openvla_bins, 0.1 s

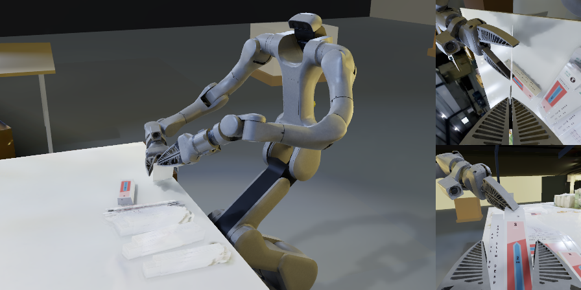R -203 94 1856, 22 45 -87, -97 14 -18, 93. L -198 62 1761, -77 35 53, 22 93 -30, 1. Base. Camera 816, 0 -94 -34

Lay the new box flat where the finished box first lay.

131 130 125 125 128 124 200 128 128 128 128 128 128 0 128 128 128
